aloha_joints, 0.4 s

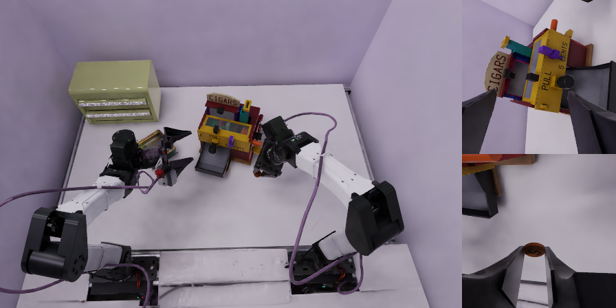R joints 27 85 63 -44 -2 51, 274 -126 121, 35 22 -91, -33 -88 -33, 25. L joints -12 77 36 27 66 73, 313 97 213, 19 -98 -10, -51 -1 -86, 86. Camera -156 -6 958, 51 -3 -86, -4 -100 1
[-0.212, 1.335, 0.624, 0.464, 1.149, 1.273, 1.00, 0.476, 1.481, 1.105, -0.774, -0.036, 0.888, 0.29]

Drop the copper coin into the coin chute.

[-0.212, 1.335, 0.624, 0.464, 1.149, 1.273, 1.00, 0.391, 1.391, 1.120, -0.539, -0.196, 0.577, 0.00]
